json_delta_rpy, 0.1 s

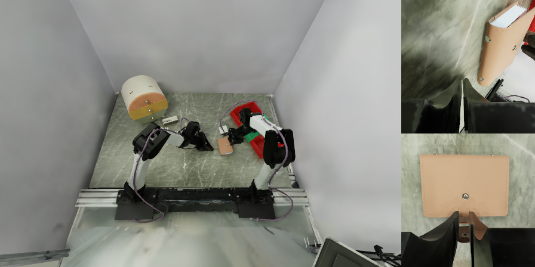R 300 -203 55, -7 56 -83, 99 16 3, 12. L 287 -90 10, 14 -81 -57, 13 -56 82, 0. Camera -188 9 956, 52 -3 -85, -1 -100 3

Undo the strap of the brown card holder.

{"right": {"position": {"x": 0.0, "y": -0.1, "z": 0.4}, "grip": 0.00}}
